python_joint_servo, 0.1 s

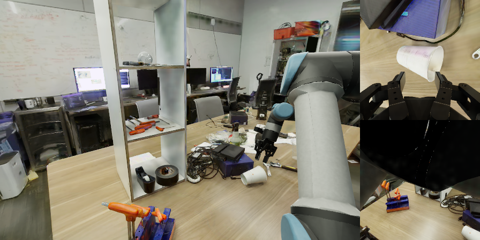R joints -236 -44 74 -95 -76 -42, 514 -426 133, -2 46 -89, -31 -85 -44, 50. Camera 90 410 613, 78 -56 -30, -59 -81 -1
arm.servo_j([-4.127, -0.774, 1.284, -1.663, -1.327, -0.729])
arm.gripper.move(0.050)

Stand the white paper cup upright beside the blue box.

arm.servo_j([-4.123, -0.769, 1.303, -1.685, -1.326, -0.726])
